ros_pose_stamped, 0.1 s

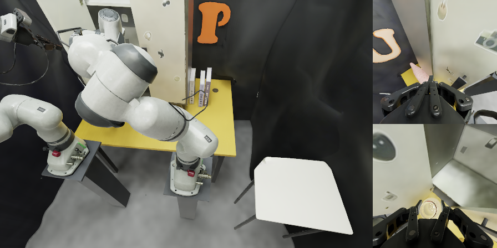R 416 139 511, 36 35 -86, 68 -73 -1, 58. L 356 383 616, 56 -49 -67, -65 -76 1, 0. Camera -384 -383 1105, 59 9 -80, 15 -99 0
right_pose: {position: {x: 0.4155, y: 0.1392, z: 0.5112}, orientation: {x: -0.898, y: -0.354, z: -0.240, w: 0.101}}
right_gripper: {position: 0.0577}
left_pose: {position: {x: 0.3556, y: 0.3833, z: 0.6161}, orientation: {x: 0.858, y: -0.318, z: 0.378, w: 0.144}}
left_gripper: {position: 0.0004}

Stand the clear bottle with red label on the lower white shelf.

right_pose: {position: {x: 0.4500, y: 0.1524, z: 0.5146}, orientation: {x: -0.906, y: -0.334, z: -0.243, w: 0.091}}
right_gripper: {position: 0.0573}
left_pose: {position: {x: 0.3559, y: 0.3681, z: 0.6196}, orientation: {x: 0.841, y: -0.341, z: 0.387, w: 0.163}}
left_gripper: {position: 0.0000}
